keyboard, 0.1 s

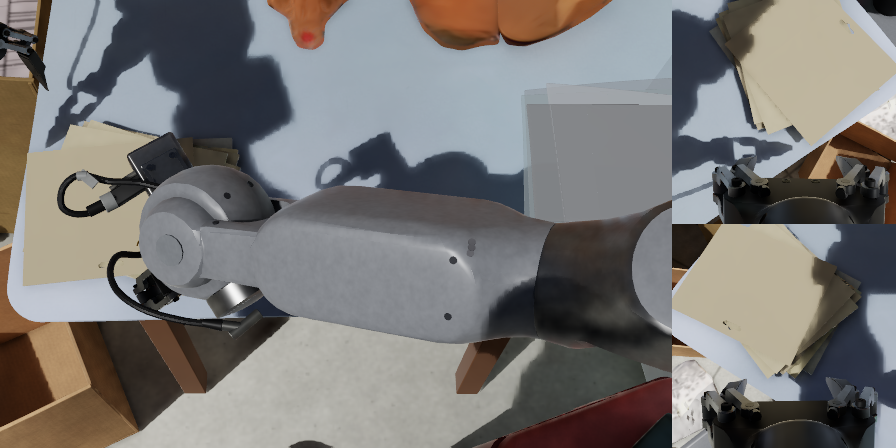R -143 869 342, -17 95 26, 83 0 55, 88. L -359 868 530, 19 97 -12, -55 0 -84, 88. Camera 934, 0 91 41, 100 0 0

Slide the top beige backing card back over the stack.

R> d1 f3 w1 L> d2 f5
